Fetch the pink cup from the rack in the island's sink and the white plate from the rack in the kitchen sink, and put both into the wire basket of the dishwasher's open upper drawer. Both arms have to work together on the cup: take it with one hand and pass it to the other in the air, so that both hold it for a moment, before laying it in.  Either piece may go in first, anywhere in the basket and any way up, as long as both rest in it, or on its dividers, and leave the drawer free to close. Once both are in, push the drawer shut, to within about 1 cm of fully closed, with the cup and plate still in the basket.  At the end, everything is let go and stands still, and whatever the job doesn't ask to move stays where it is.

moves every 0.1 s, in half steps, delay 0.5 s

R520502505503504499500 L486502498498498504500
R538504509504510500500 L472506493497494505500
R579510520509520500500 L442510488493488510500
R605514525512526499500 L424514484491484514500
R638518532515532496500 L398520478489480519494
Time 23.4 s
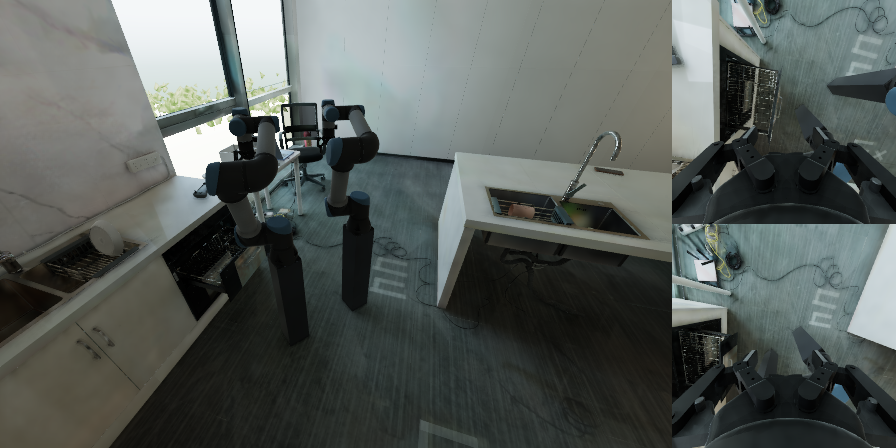C535 R490645646500600496599499488085 L384643579498600498599502487085

R648520532517536497500 L386524475487478523494
R658522530517538497500 L376526472484476524491
R657522528519538498500 L374526471484476524500
R657524523519538498500 L371524472486476524493
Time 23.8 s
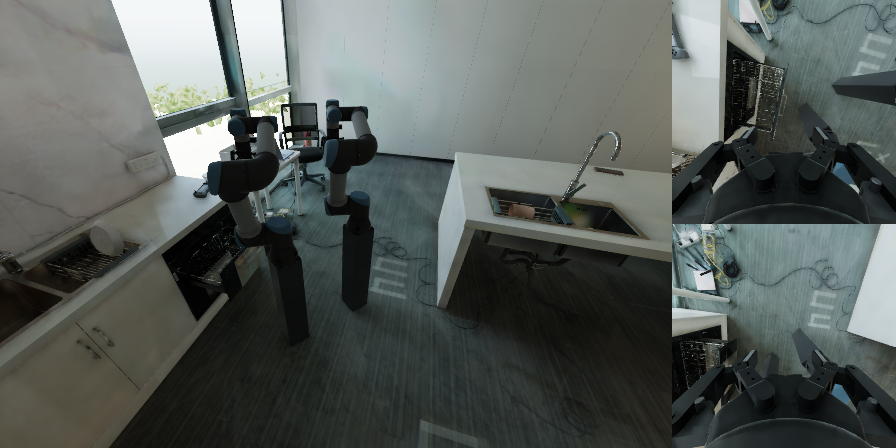C535 R499646648500600500598500480085 L378644578494600496599506492085

R657524519519540498500 L373524473486474524500
R660526513516540499500 L373524473486474524494
R659526511518540500500 L374526471484474524500
R658526506519538498500 L374524471484476524494
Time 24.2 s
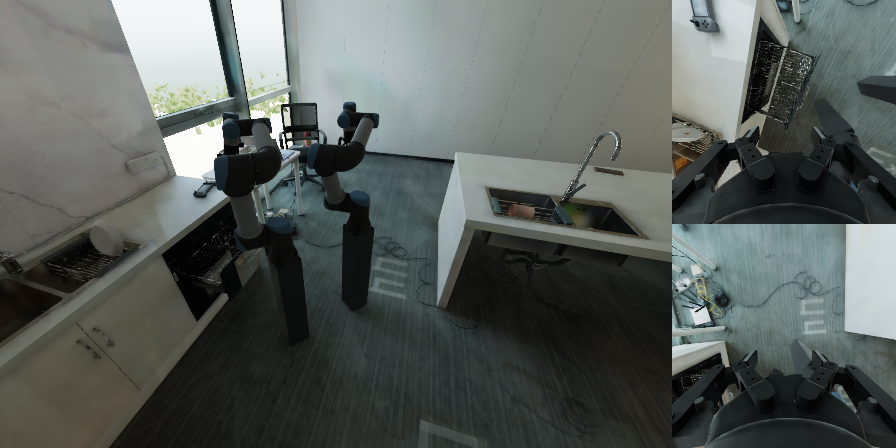C535 R527649655503599511591501458085 L357648573481597486598519504077

R658528502519540498500 L374524471484474524500
R659530496519540498494 L374524471486474524493
R659532491518540500494 L374526471486474524500
R659532487518540500492 L374524471486476524494
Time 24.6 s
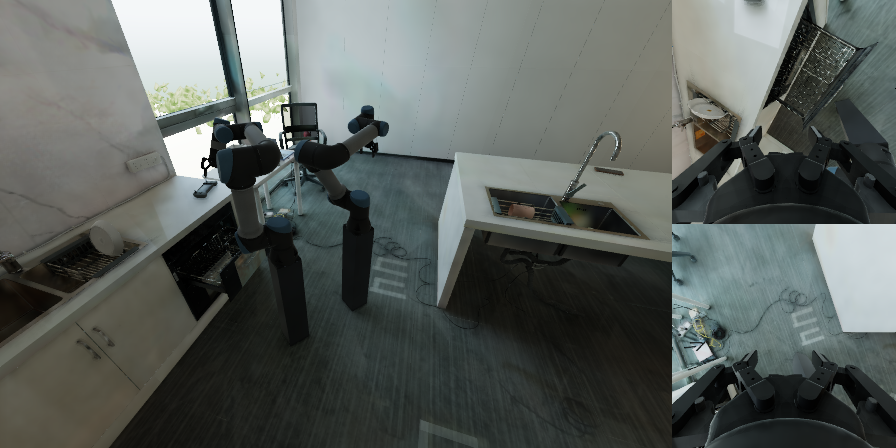C535 R556652658509597521577506437085 L334652568470592474592535517071

R659532482518540500500 L374524471486476524500
R657532477520540500500 L374524471486476524494
R654534473521540499500 L374526471485474522500
R655534467518540500495 L374526471485474522493
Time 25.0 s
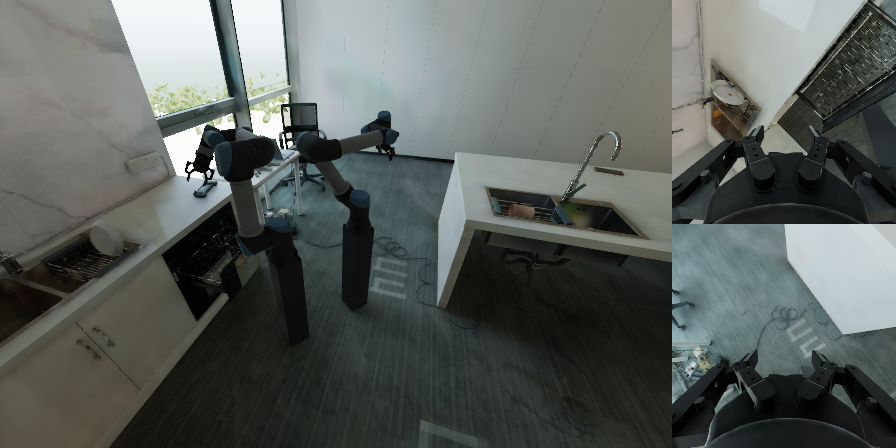C535 R586657659518594530559514421082 L311656564461583460582551527064

R653536462518540500495 L374526471484474524500
R653534457518538500492 L374526471486476524494
R652534455521540499500 L374526471486476524500
R650534449519538498493 L377526471487476523494
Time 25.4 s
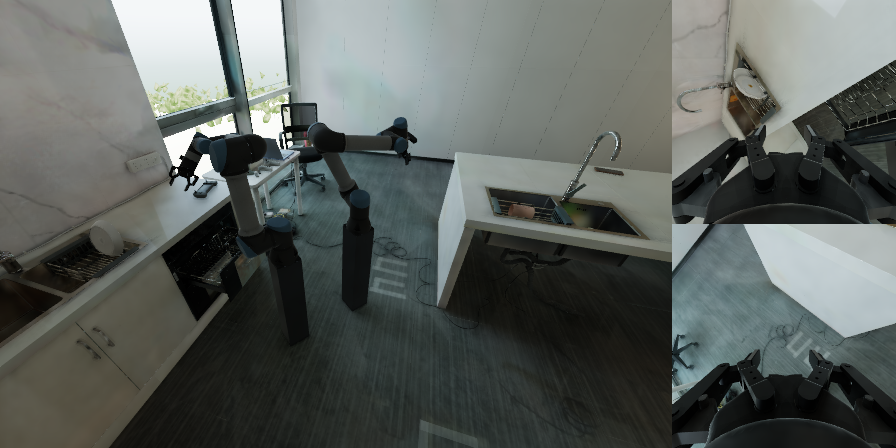C535 R615661655527589536538524411077 L288660559456573447568566534058

R650534445519540498500 L377526471484474524500
R647534441518538500493 L381530466486476520494
R646534439520538500500 L385532463487478518500
R645534436520538500493 L393534454491484515500
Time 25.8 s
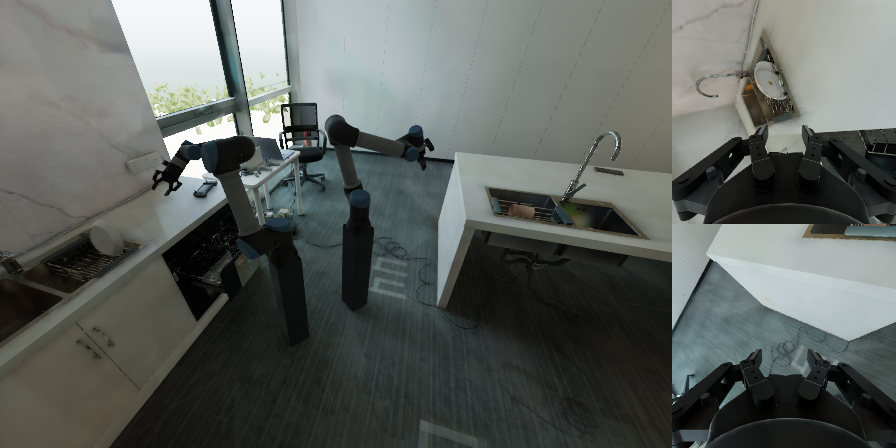C535 R644667648538585538516534407070 L264664554455560434551578537052

R644534433519538498500 L399536452492486512500
R644534433519538498492 L410538447494492508500
R644536433519538498500 L415538446496492505500
R644536433518538500492 L427538443
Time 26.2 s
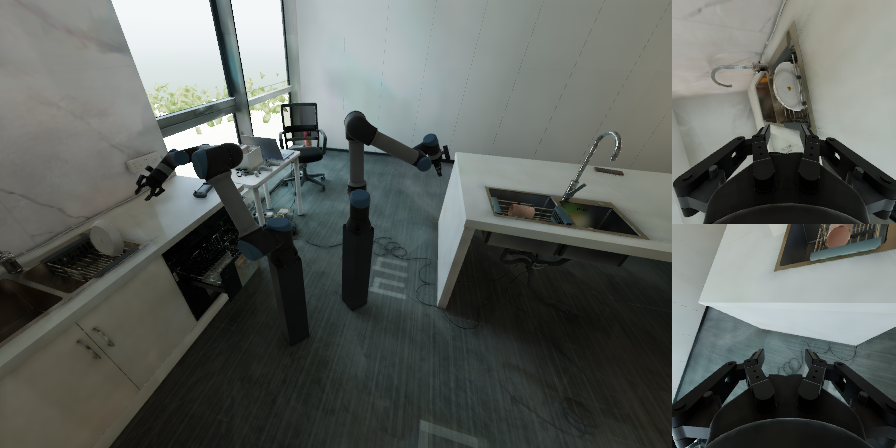C535 R671672638548579537494545411063 L242667549458548423533587536046

R644536433518538500500 L433536446
R644536433519538498493 L453530458
R644538433519538498500 L466524469
R644538433519538498493 L485516484
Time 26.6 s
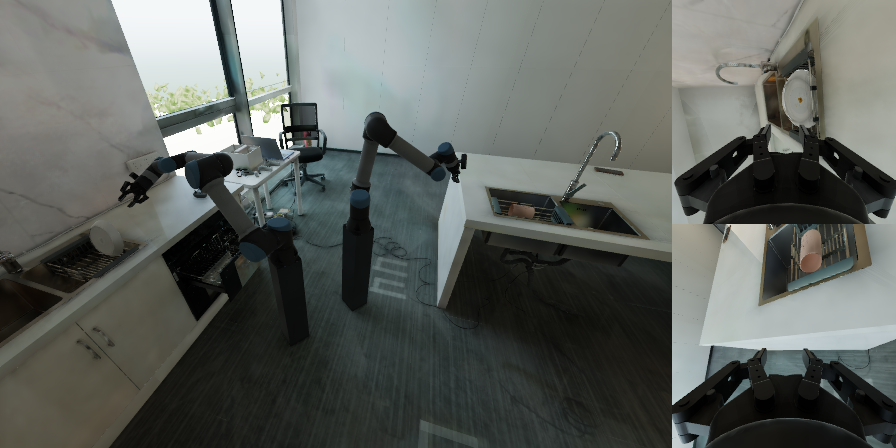C535 R698677626558574533474556421055 L224673540461542418523591535045

R644538433518538500500 L494510490
R637546443516534499494 L499506497
R632556454515530501500 L499506497
R616566475511520501500 L499506497
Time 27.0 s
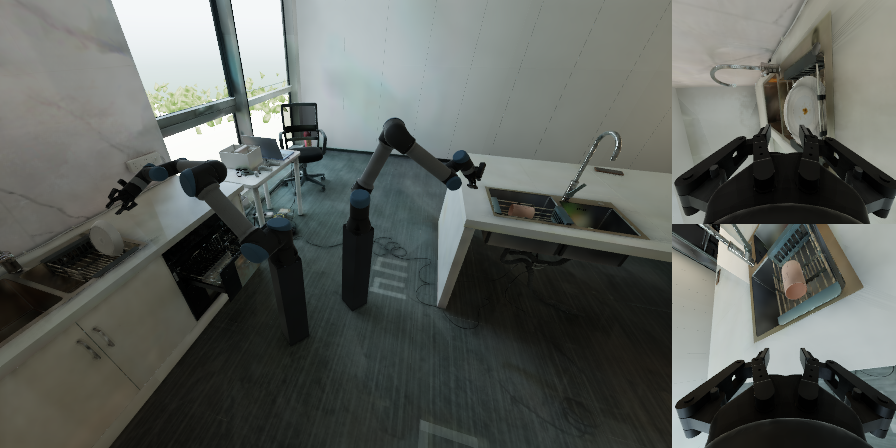C535 R725683614567569527458565436048 L213678532462541417522591535045

R604572490506512501500 L502508496
R572564503 L501506498
R550552506 L501504498
R519530507
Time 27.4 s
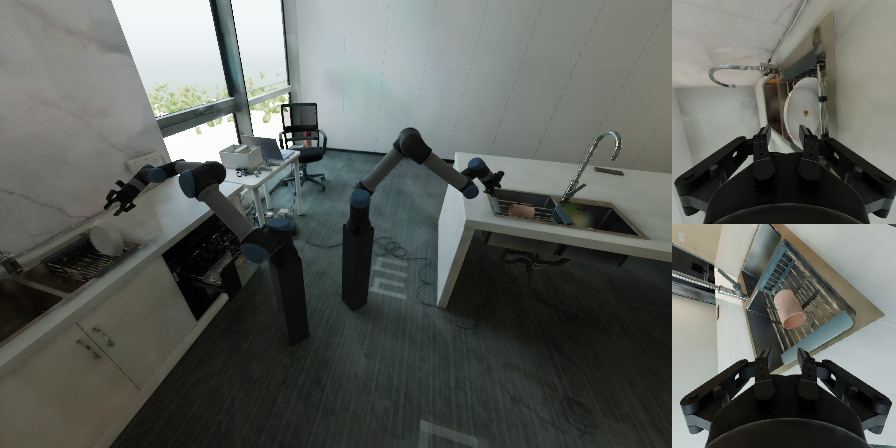C535 R751689603573566518447572455041 L211678531462541417522591535045

R507518503
R496510503
R498508504
R498508504
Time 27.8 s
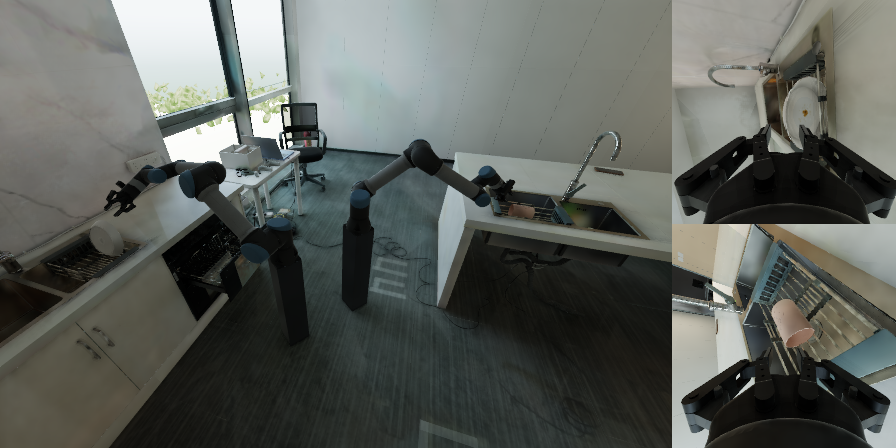C535 R769699601575565515444574462040 L211679531462541417522591534045

R499508502
R499506502
R499504502
hold
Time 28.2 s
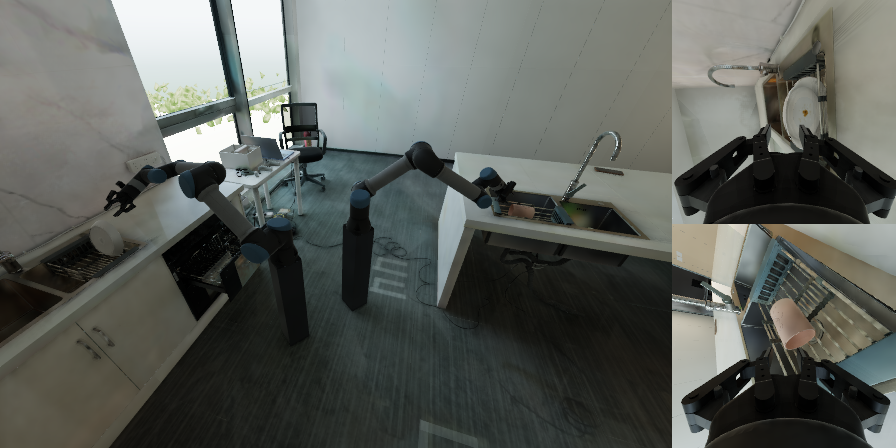C535 R771701602575565515444573462040 L211679531462541417522591534045

hold
hold
R509508500 L490506489
R520514500 L481510480
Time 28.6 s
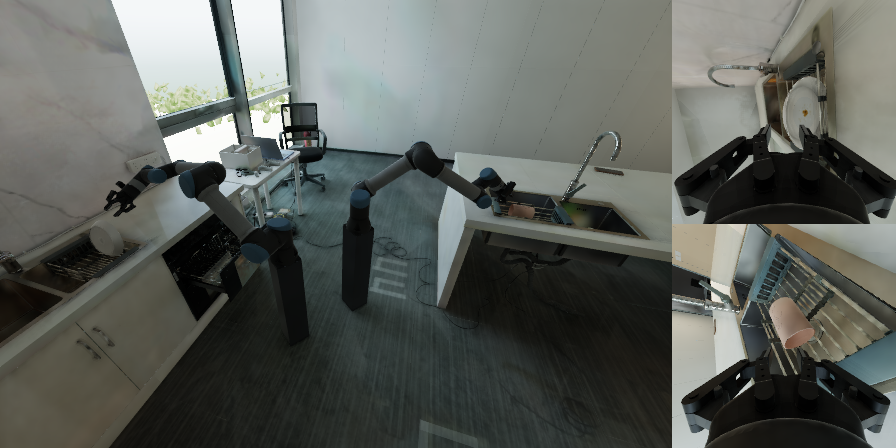C535 R771702602574565515444573462040 L211679531462541417523591534045

R534524503 L470518466502502501500
R542526504 L466522460
R542528504500502500500 L469524459
R538524505 L476522462503500499500
R532522506 L480520466
R530522507 L482520467
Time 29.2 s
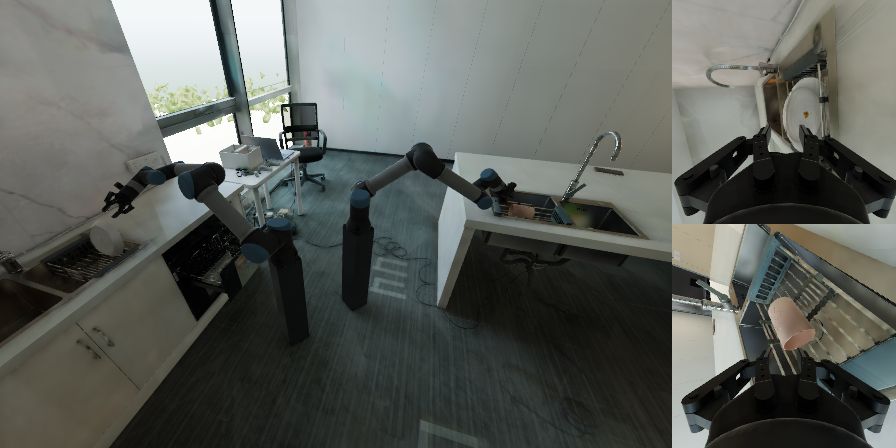C535 R773704602574565515443573462040 L209681528462541417522591535045

R528522507 L483520470
R529522505 L486516473
R527520504 L492512485
R524518505 L496506494
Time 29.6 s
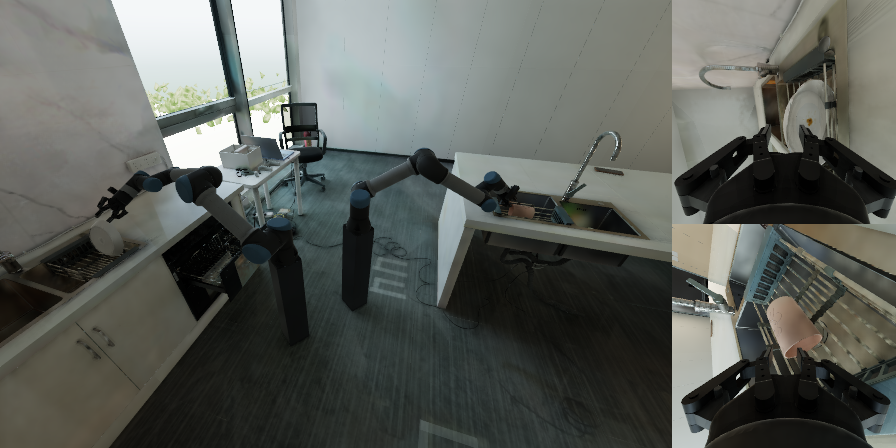C535 R780709603574566514443573462040 L204684521461542418522591536045

R514510504 L498504499
R505502503 L499504502
R500496500500500500461 L499504502500500500460
R502496501500500500461 L499504502500500500460
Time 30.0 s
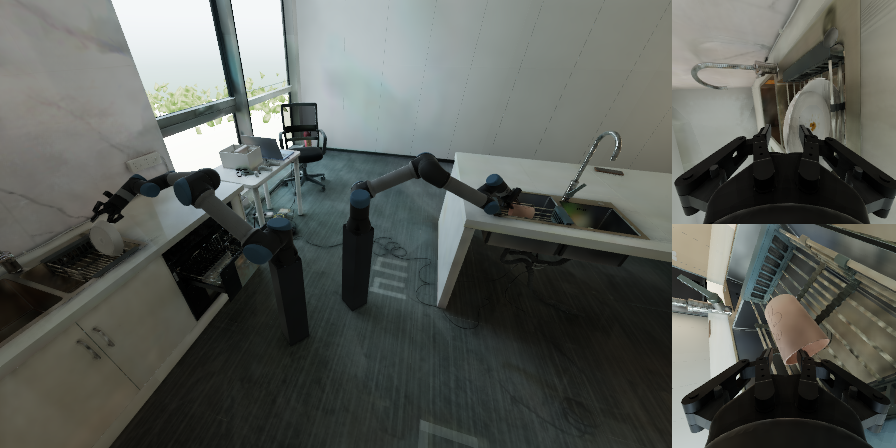C535 R785713604574566514443573462040 L202687515461542418522591536045

R502494501501500498462 L499502502500500500460
R501496498500500500477 L499500502500500500471
R501500498500500500482 L499500502500500500485
R499502497499500502482 L499500502500500500491
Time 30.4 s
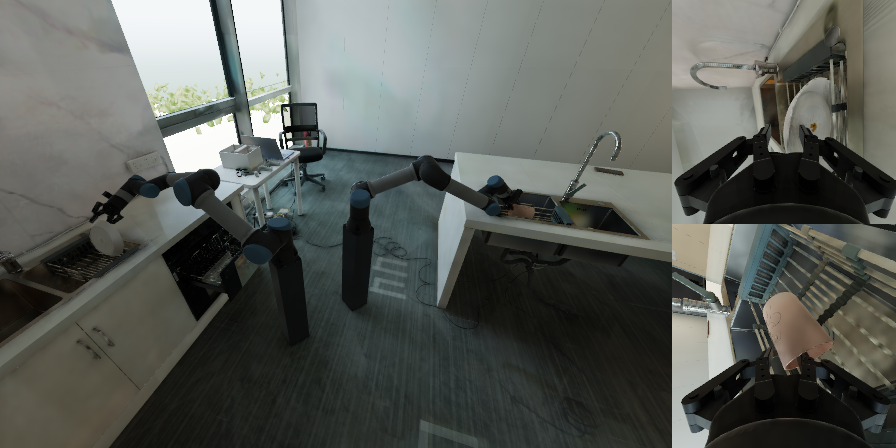C535 R787715604574566514443573462039 L201687515461542418522591536044

R499502497500500500482 L499500502500500500491
R499502497 L500502500500500500491
L500502500
R499502497 L502500501
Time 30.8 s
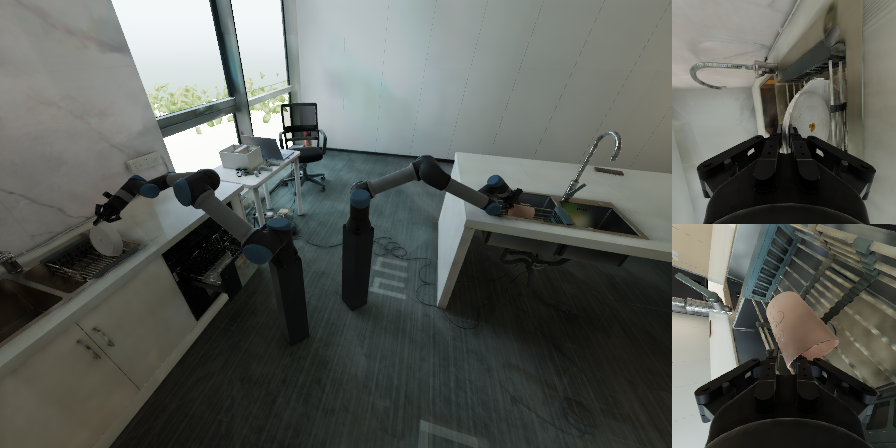C535 R787714605575565515444573462018 L201687515461542418522591536009

hold
hold
R495490496 L501488503
R494478495 L501476503
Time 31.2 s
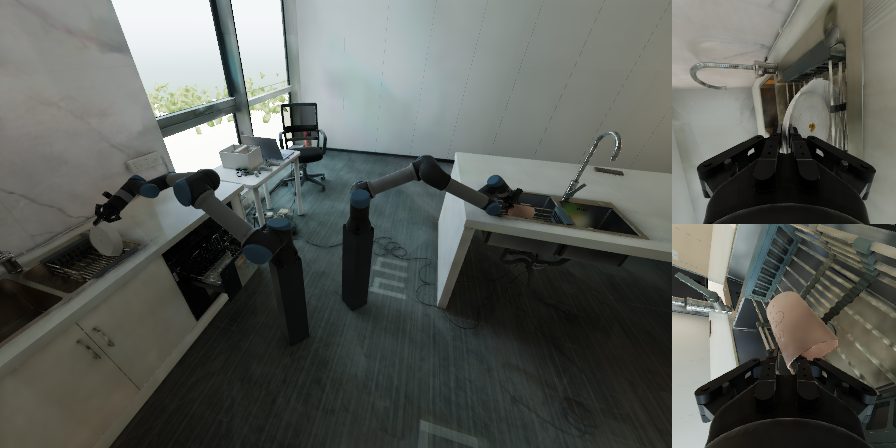C535 R787714605575565515444573462018 L201687515461542418522591536009

R488456492 L502452505
R486440491 L504434506
R479426492500500500485 L506416510
R476420495500500500488 L508412511
R465416503499500497491 L517404515
R457412511499500497491 L523400517
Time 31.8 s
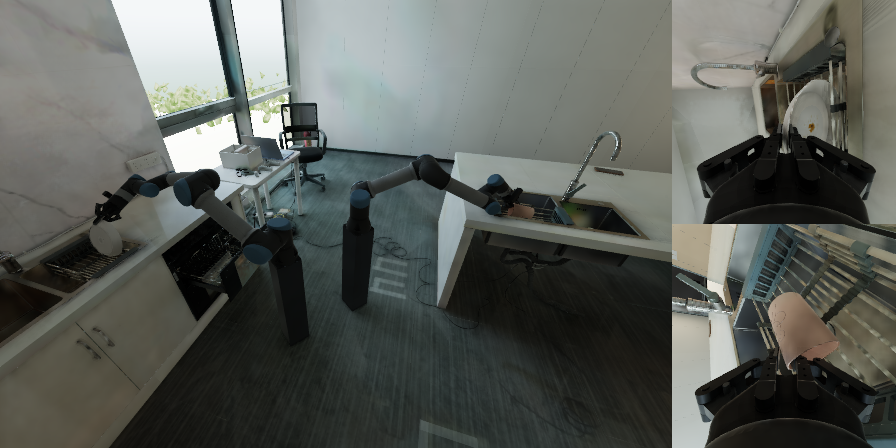C535 R786712604574565515443573462016 L201686515462542418523591536009

R444410520499500497491 L526404519
R439410526 L525414516
R441420527 L521434512
R450430525 L515446509
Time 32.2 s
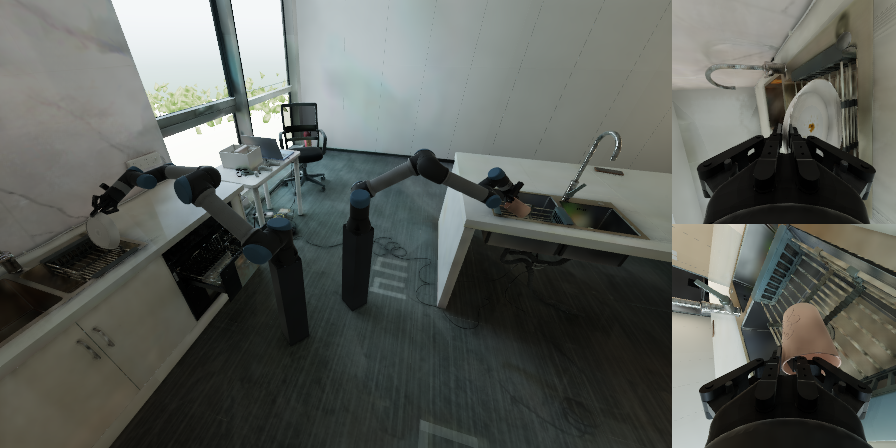C535 R782702604574566515442573462009 L203674517462542418524590535009

R465446519 L507464503
R475454515 L504476502
R488470507 L500484500
R496478505 L500484500
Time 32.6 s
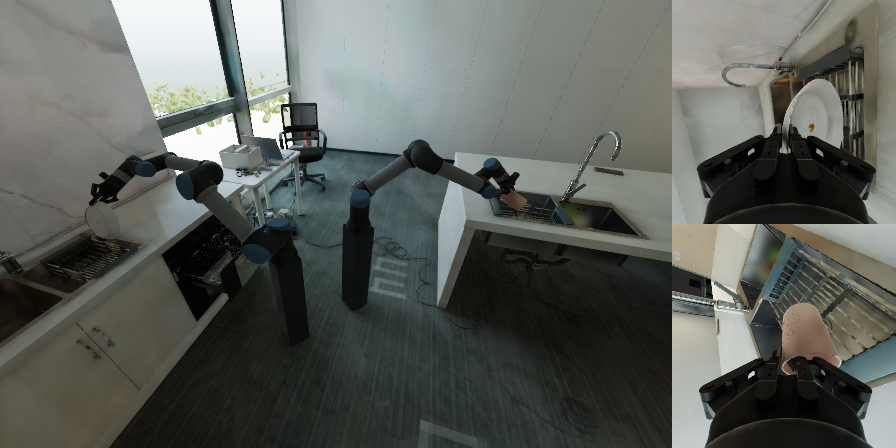C535 R772689607573566514442572462009 L207661520462542418524591535009

R499484502 L501484498
R499484502 L503492499
R499484502 L501494498
R501484503 L500498500
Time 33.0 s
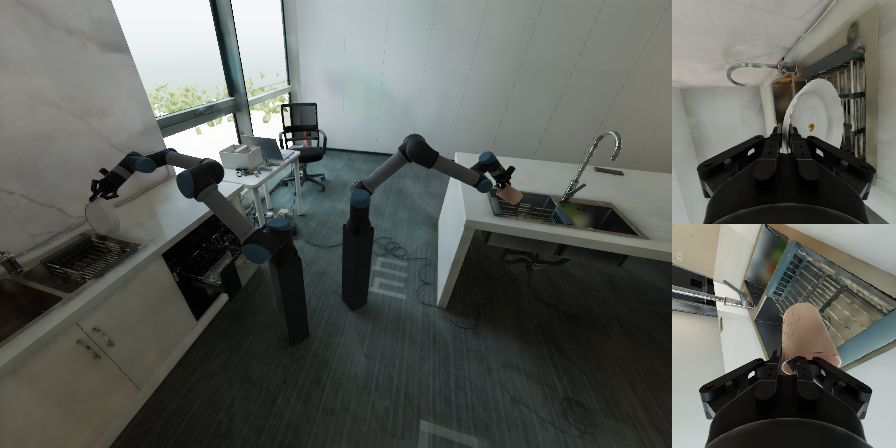C535 R766682610574566514442572462009 L208657521462542418523591536009

R501488503
R502492501
R500494500
R500494500
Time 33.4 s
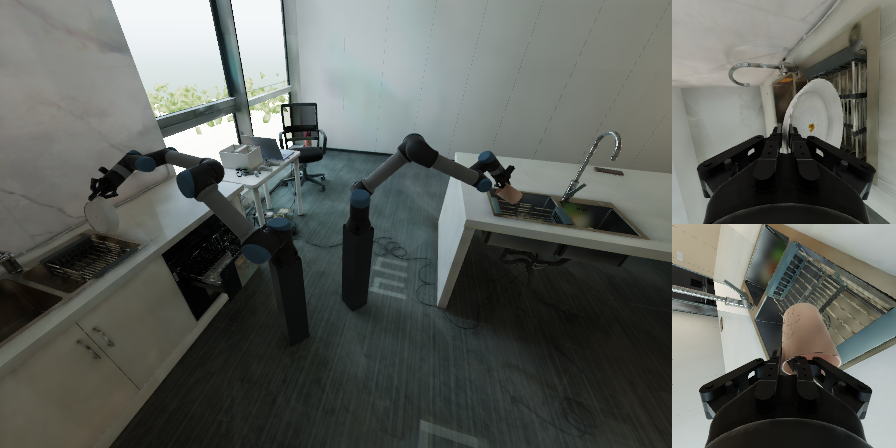C535 R765681610574566514442572462009 L208655521461542418523591536009

hold
hold
hold
hold
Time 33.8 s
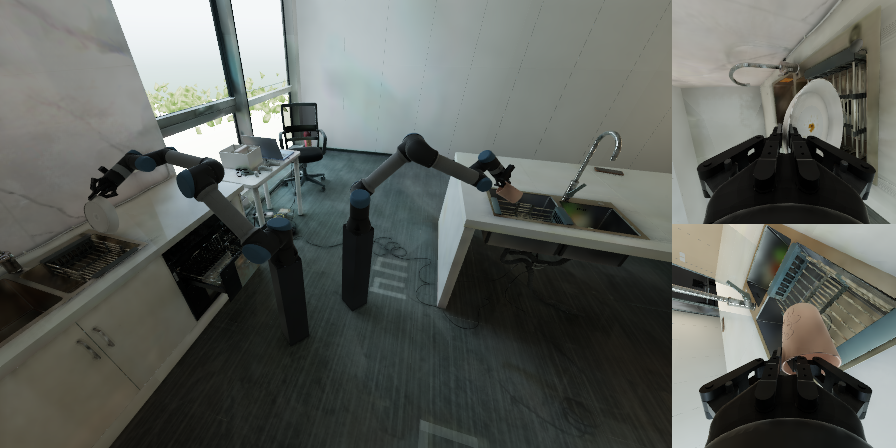C535 R766680611574566514443573462009 L208655521461542418522591536009

R484500506500498500491 L512502503504496500491
R466500511497494501491 L521502508509492500491
R430500522495488502491 L541500515520484500491
R407500529490484502491 L553498523527480499491
R373502540489478504491 L574498531536472499491
R358500543487474505491 L585498536539468501491
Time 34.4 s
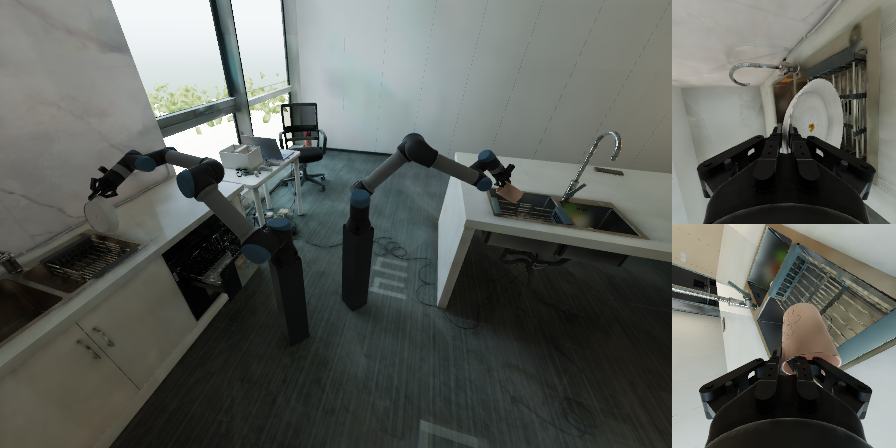C535 R765679611574565514443573462009 L208655521461542418522591536009

R345500548487472505491 L592496539544464501491
R345498548485472504491 L594496540546464502491
R344500550487472505491 L594494540547464500491
R344502550487472505491 L596494541546462502491
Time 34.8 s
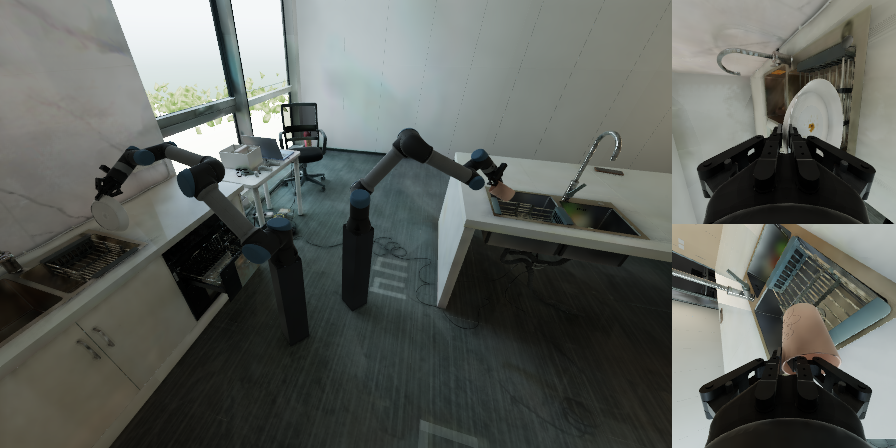C535 R752679615572567517446571455009 L216656523470553420519585549009

R344502550487474505491 L594496540545462499491
R343502547485474504491 L595496538544462501491
R343502547487472505491 L596496536544462501491
R343504547487472505491 L596498536543462503491
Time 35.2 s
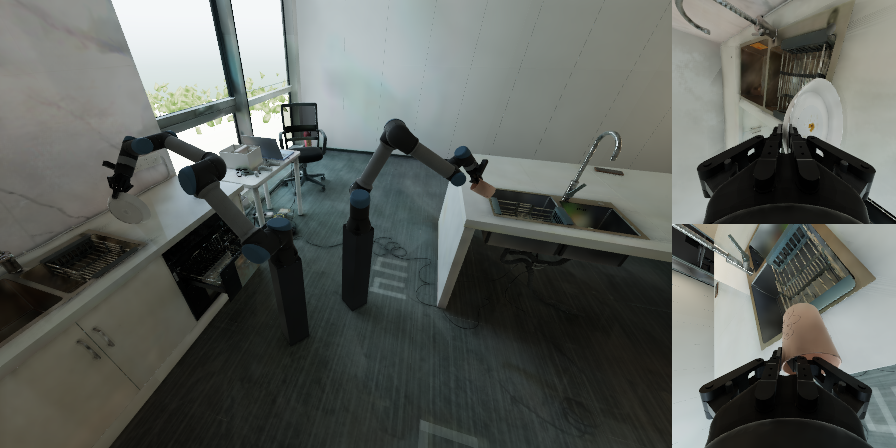C535 R724679623567571523453565440009 L233657530487573433505568573009

R342504549486472507491 L597500539541458502491
R342504549484472506491 L600502541539456503491
R343504547486472507491 L602502542534452503491
R343504547487472505491 L605504541530450503491
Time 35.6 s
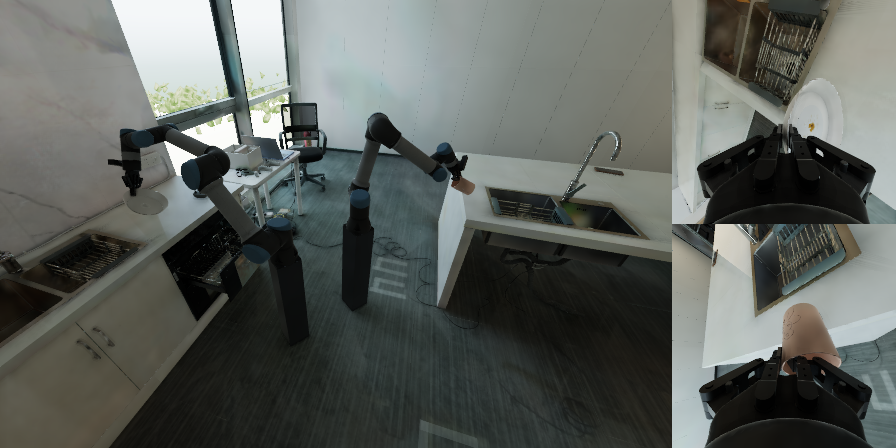C535 R696679632561575528462557427009 L250657538501589455486545588009

R341504546487472505491 L604506542524448505491
R341506546485472504491 L606508543522446504491
R341508542486474507491 L604512542516444503491
R342508540486474507491 L604512542513444502491
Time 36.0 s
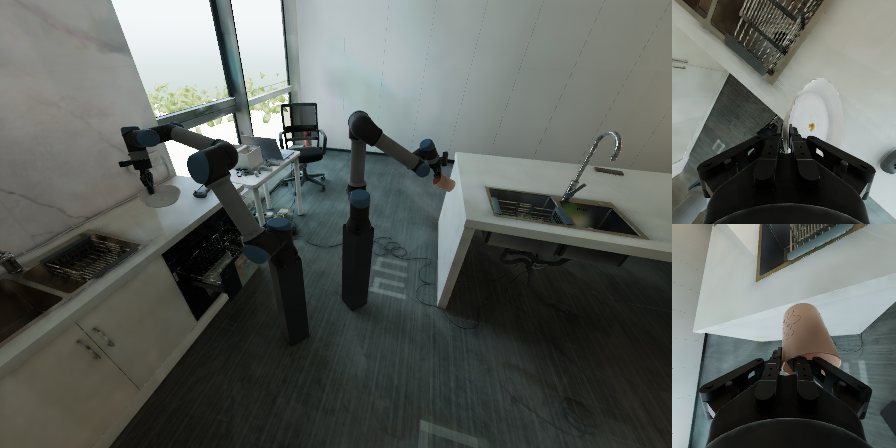C535 R667679641553579531475549417009 L268657545509598480461522589009

R341508538486472507491 L601514543505444503491
R339510537484472506491 L599514543504444502491
R339512532484472506491 L598514542502442501491
R339512528484472506491 L598516540502442501491
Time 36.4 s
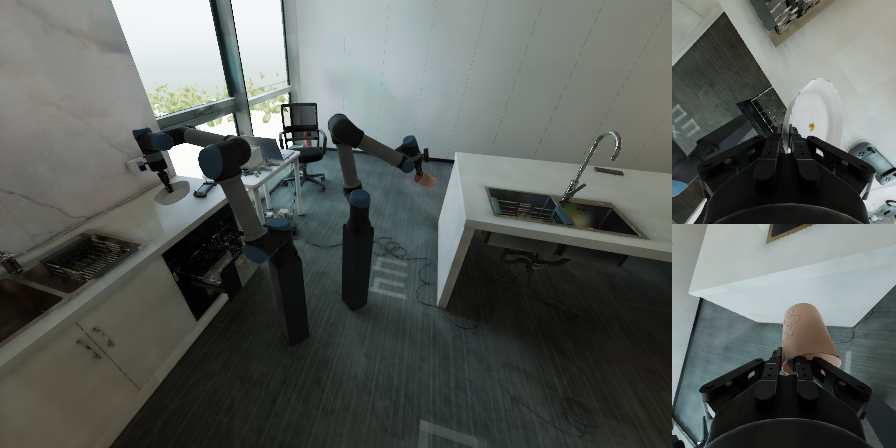C535 R638679649545583532489541410009 L287659552510600498433508574009

R338514525486472507491 L598518540502442501491
R337514522486472507491 L597518539502442501491
R338516519486472507491 L589526540502442501491
R338518516485472504491 L585532540500442500491
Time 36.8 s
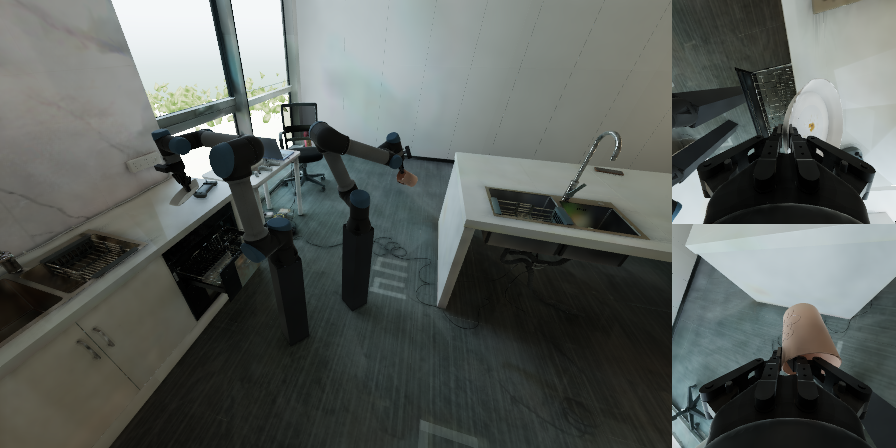C535 R609680656537587532504533406009 L306662559508600505411505545009

R337520513485472504491 L577548539500444500491
R336520511484472506491 L571556538500444500491
R338520505484472506491 L558576536502444501491
R339522504484472506491 L551584537500442500491
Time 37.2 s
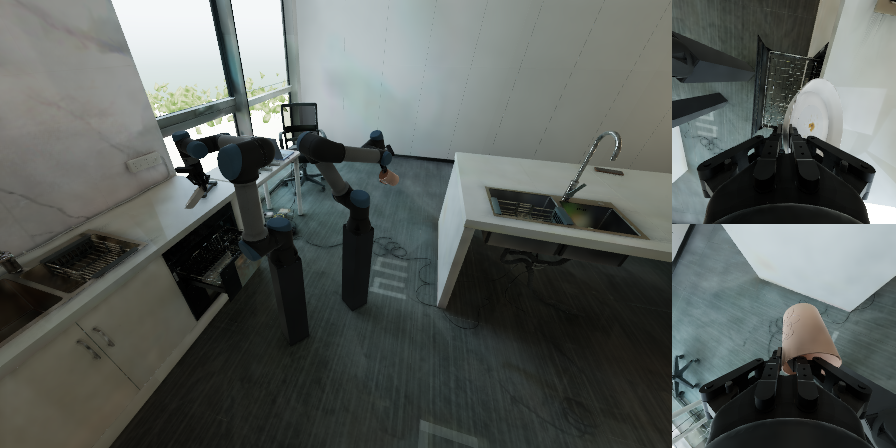C535 R579681661528591530520525405009 L323666566505600508401504510009

R338522501485472504491 L536606537500442500491
R338522501484472506491 L527616537500442500491
R338524496484474506491 L514626531500448500491
R340526493484474506491 L509624528500452500491
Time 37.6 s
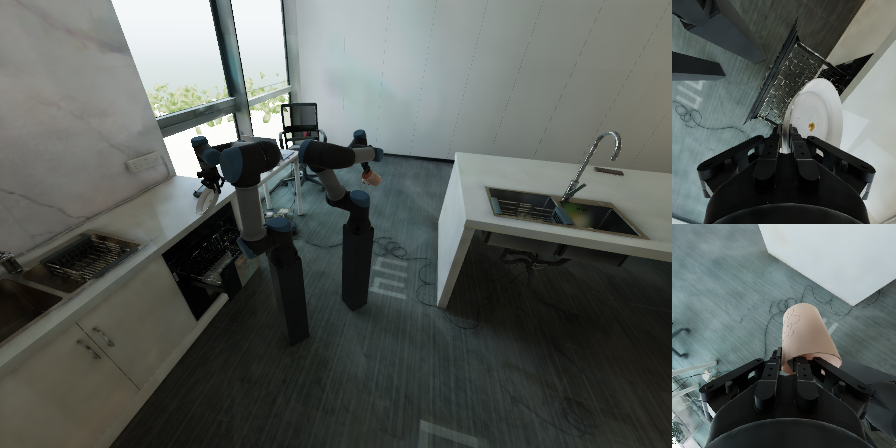C535 R549684664521594525536517408009 L337675573502600509404504473009

R340528488485472504491 L504606524500462500491
R340528487485472504491 L503590521500468500491
R341528485485472504491 L502562514501478498491
R342528483485474504491 L502548510501484498491
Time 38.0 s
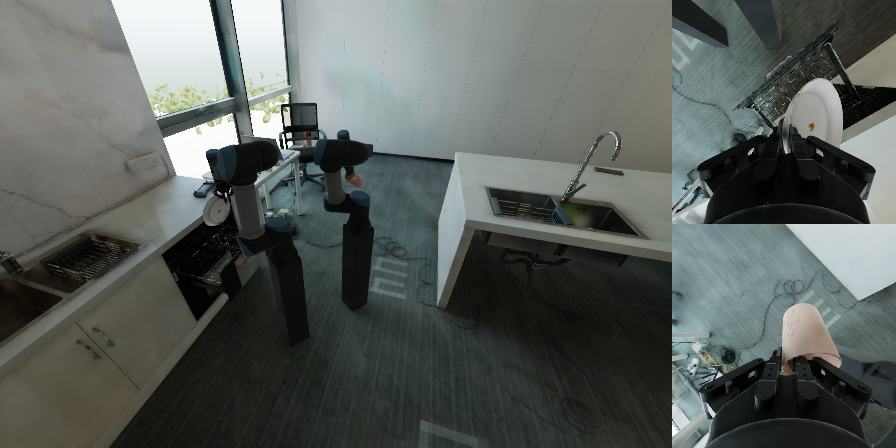C535 R519687664514597520552510415009 L343694580498600509420504440009

R362526483487476505491 L503524504500492500491
R382524484488480503491 L502512501
R419518488490486502491
R441514490493490501491
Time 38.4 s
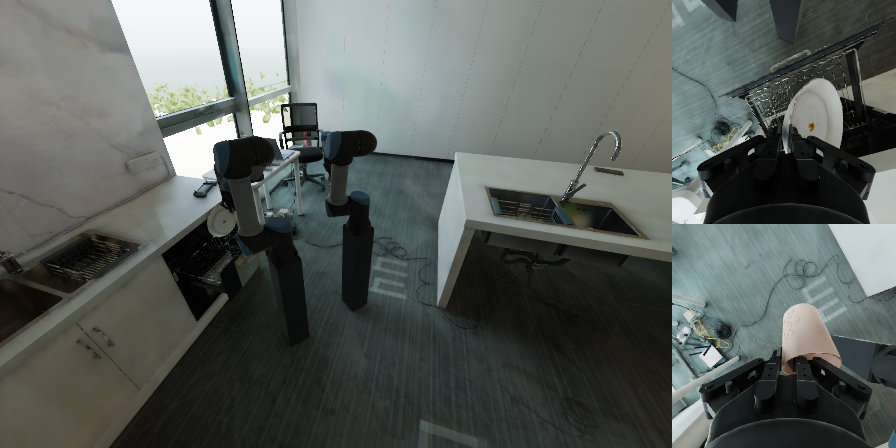C535 R490691662508599513566505425009 L344712584496600509436504423009

R474510494
R488508497
R500506500
R500506500
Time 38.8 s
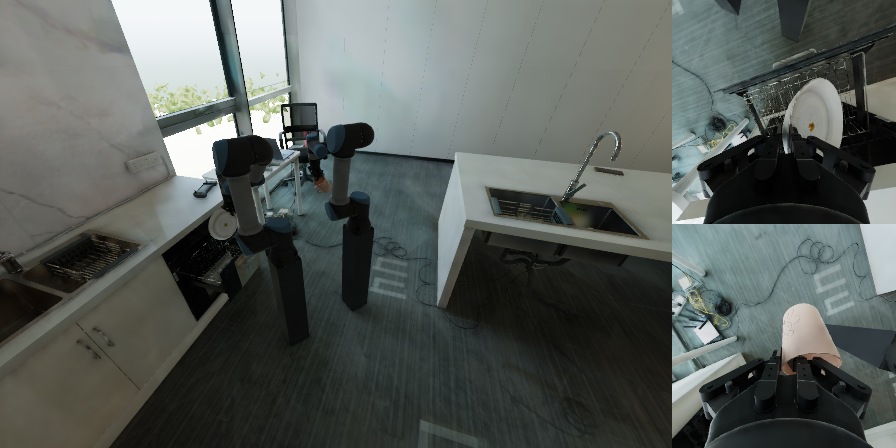C535 R466695659504600506576501435009 L344716585495600508441504420009

R500504500
hold
hold
hold
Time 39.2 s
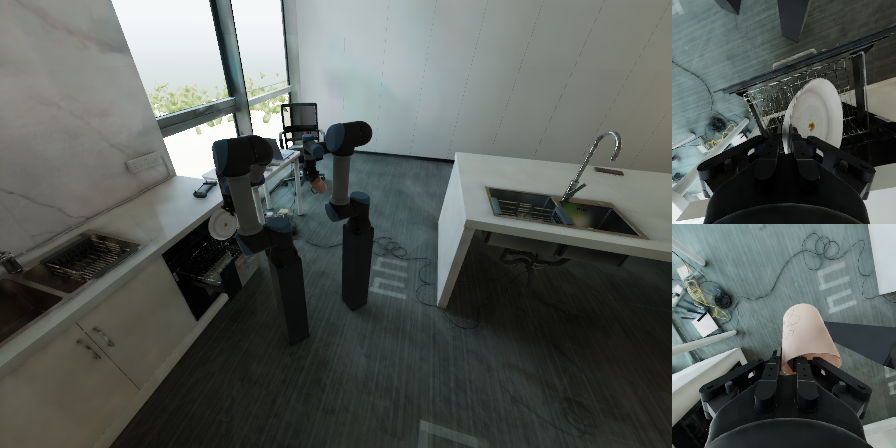C535 R460696658503600504578500437009 L344716585495600508441504420009

L496514500
L494528499
L486556496
L483572494
L475594493500502500491
L473604492
L469612490
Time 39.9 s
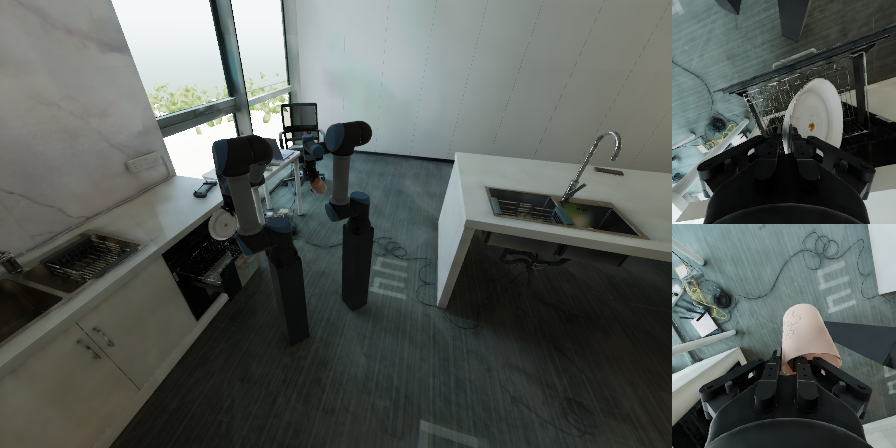C535 R460696658503600504578500437009 L344718585495600508441504420009

L469612490
L471608491499502497491
L474604494
L482586500
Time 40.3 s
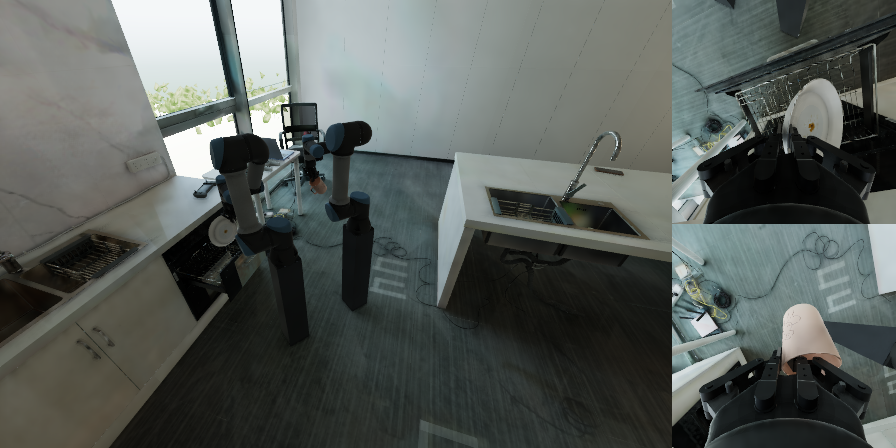C535 R460696658503600504578500437009 L340732584495600509440504420009

L490570506
L498554510
L499548511
L499536511
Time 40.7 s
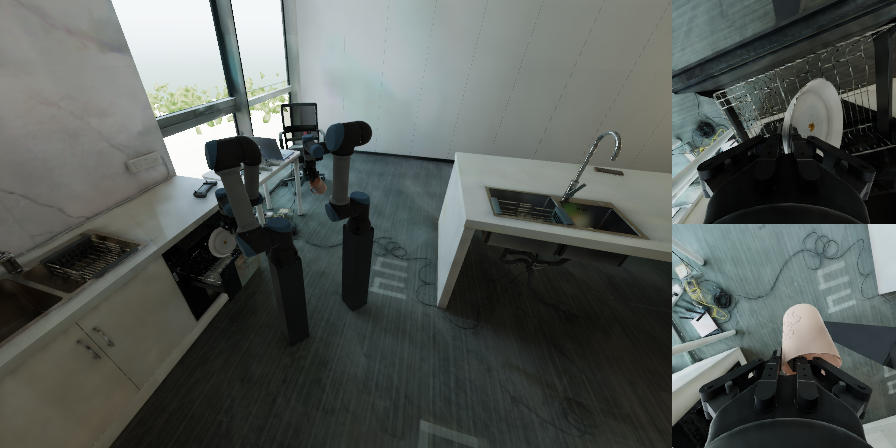C535 R460696658503600504578500437009 L335752583496600508440504420009

L498528510
L498520508
L498518508
L497508505
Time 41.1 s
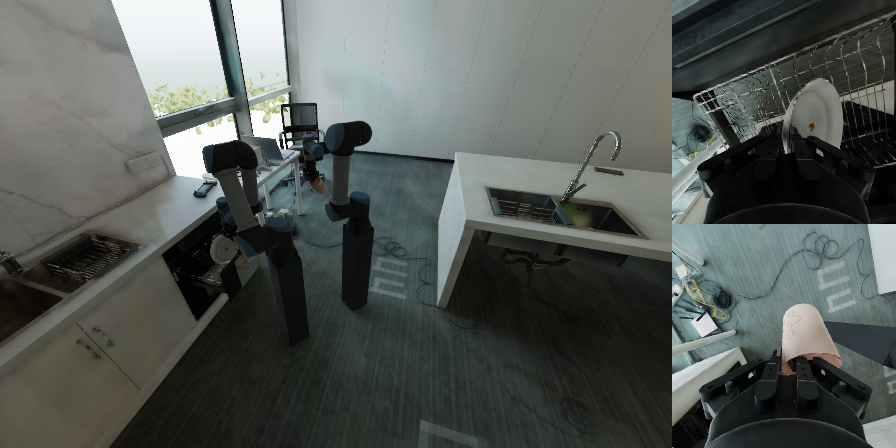C535 R460696658503600504578500437009 L334765583497600508439504421009

L496502505
L496498503
L496498503
hold
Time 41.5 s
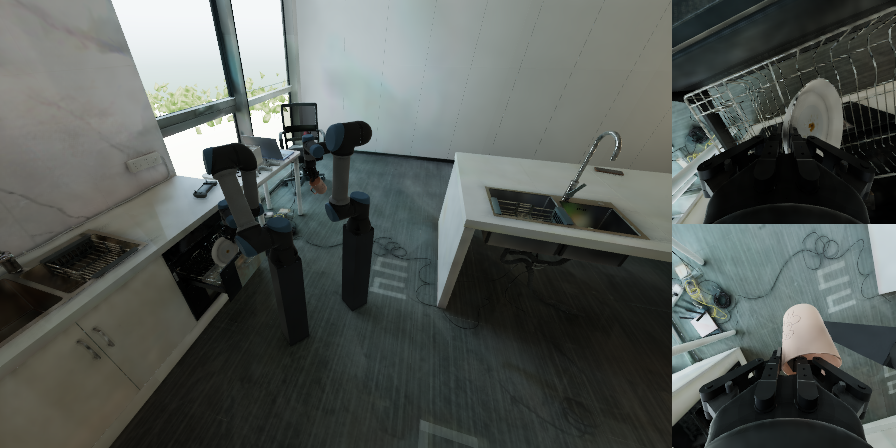C535 R460696658503600504578500437009 L335770585497600508439504421009

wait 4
L500500500500500500527
L500500500500500500527
L500500500500500500527
L500500500500500500517
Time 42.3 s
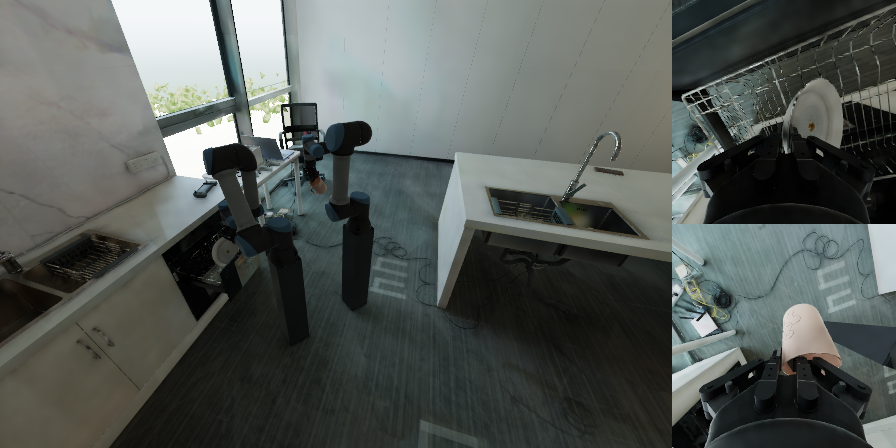C535 R460696658503600504578500437009 L334771585496600508439504421009

L500500500500500500505
hold
hold
hold
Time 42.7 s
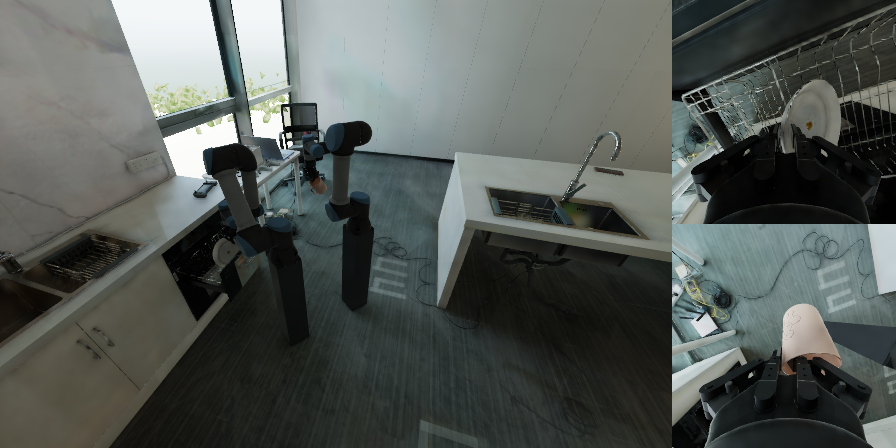C535 R460696658503600504578500437009 L334771585496600508439504421025

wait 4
L500486500
L500472500
L500448500
L498434499
L505414503
L512406503499500502500
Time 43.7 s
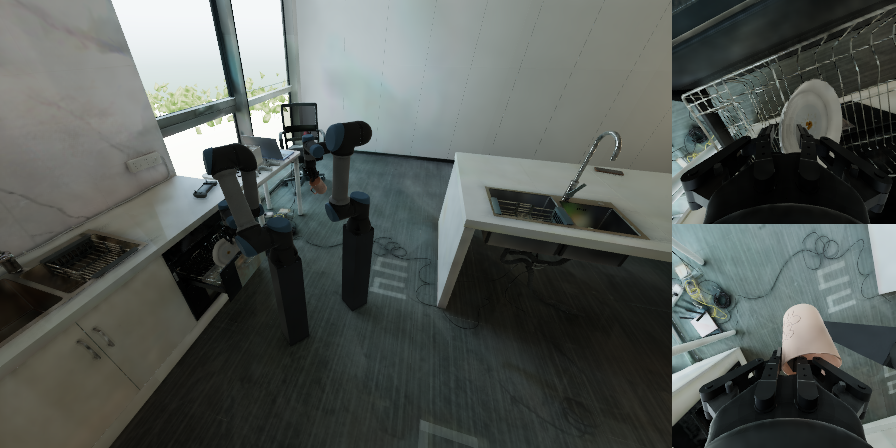C535 R460696658503600504578500437009 L334771585496600508439504421035

L519388507
L523374508
L535368514504506502500
L544368519507510503500
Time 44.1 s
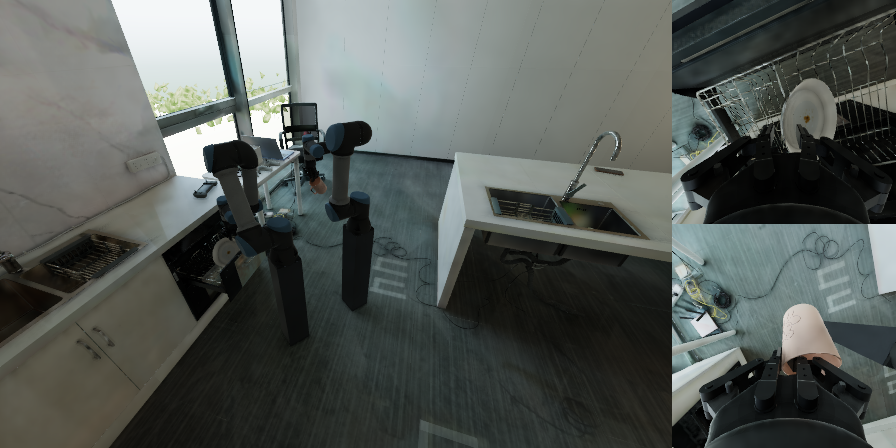C535 R460696658503600504578500437009 L334761586496600508439504421035

L569384528514524504500
L586398534517534506500
L605430541522546506500
L609448541523548507500
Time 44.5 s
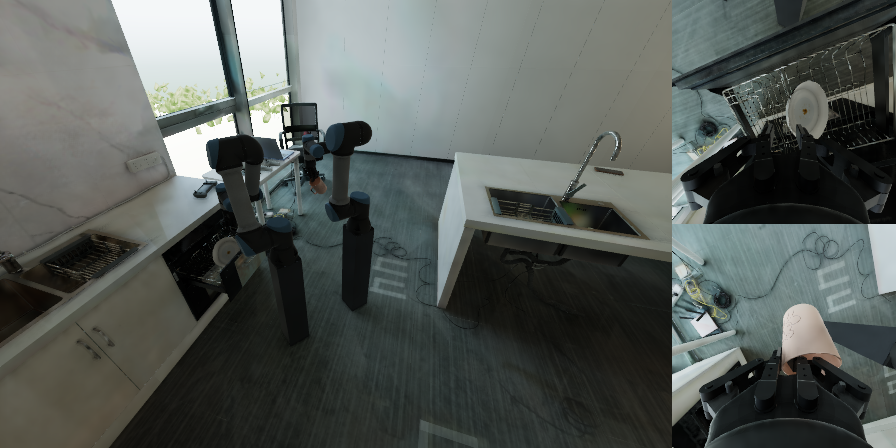C535 R460696658503600504578500437009 L337740587495600508439504421035

L613464542525550507500
L611466541525550507500
L611470541525552507500
L612470540526552506500
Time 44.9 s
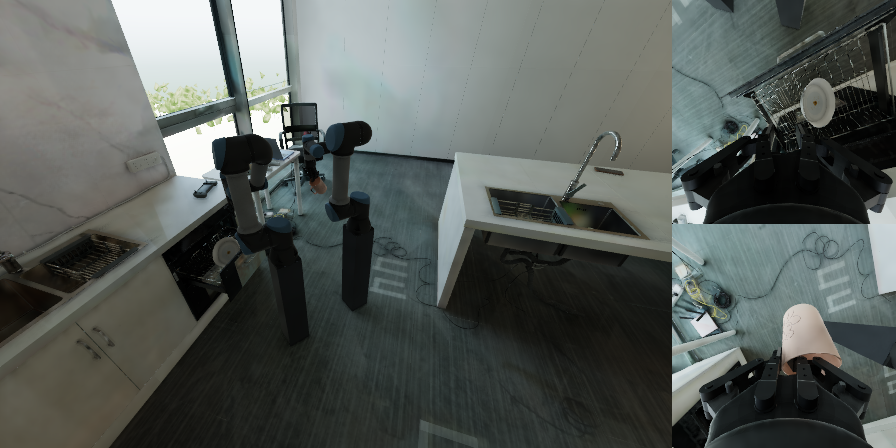C535 R460696658503600504578500437009 L349719592494598518427508432035

L614470540525552507500
L612470540525550507500
L612470540525552507500
L613470538526552506500
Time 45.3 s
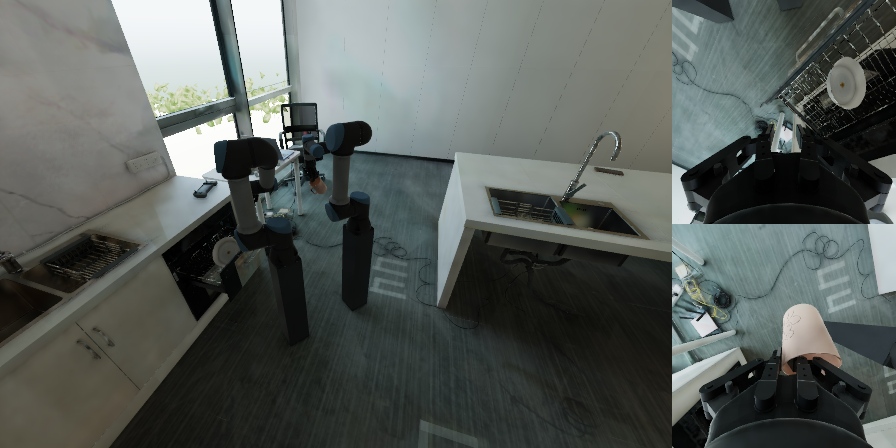C535 R460696658503600504578500437009 L369712600498594535409513460035

L613470538525552507500
L613470538525550507500
L610472539525550507500
L613472538525552507500
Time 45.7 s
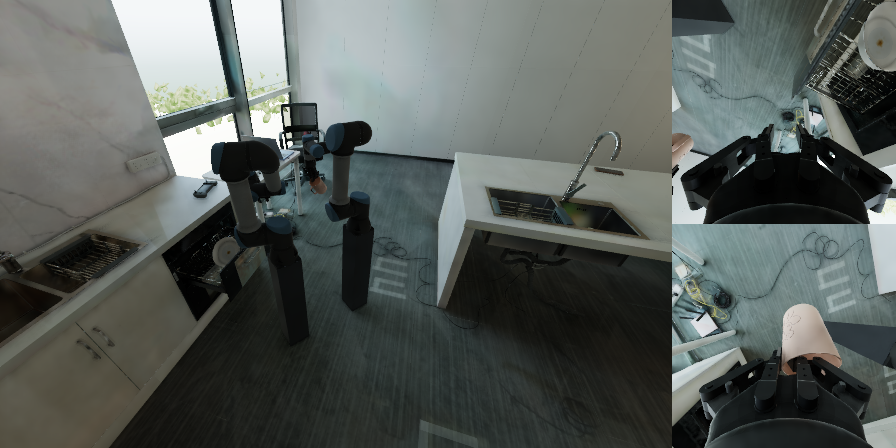C535 R460696658503600504578500437009 L389706608507587549401512493035

L611472537525552507500
L613472538525552507500
L612470540525550507500
L613470538525552507500
